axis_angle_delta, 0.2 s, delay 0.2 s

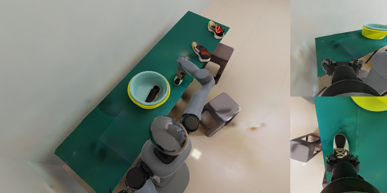R 406 -752 41, 4 -25 -97, 99 17 0, 78. L 92 334 124, 78 -21 -59, -27 -96 -1, 103. Camera -35 185 1388, 34 -33 -88, -69 -72 0

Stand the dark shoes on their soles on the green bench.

right position: -0.1 0.6 2.5; rotation: -0.93 -0.31 -0.18 0.6; gripper: 9.7
left position: 0.0 0.0 0.0
